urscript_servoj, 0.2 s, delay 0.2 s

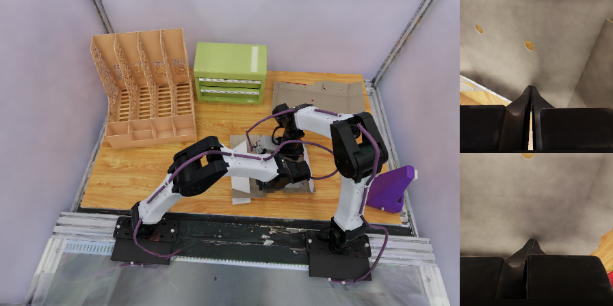R joints 27 113 73 -52 -1 -69, 305 -185 16, -5 -1 -100, 99 11 -5, 0. L joints -70 129 91 -45 -28 16, 222 -53 15, 48 4 -88, -87 -10 -48, 0. Camera -197 22 895, 50 3 -87, 7 -100 0
servoj([0.4727, 1.9744, 1.2733, -0.9095, -0.0166, -1.2069]) # right
rq_move(255) # right
servoj([-1.2262, 2.2455, 1.5950, -0.7814, -0.4910, 0.2748]) # left
rq_move(255) # left

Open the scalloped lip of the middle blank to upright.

servoj([0.4698, 1.9997, 1.3061, -0.9032, 0.0196, -1.2087]) # right
servoj([-1.2193, 2.2576, 1.5894, -0.7835, -0.4698, 0.2718]) # left
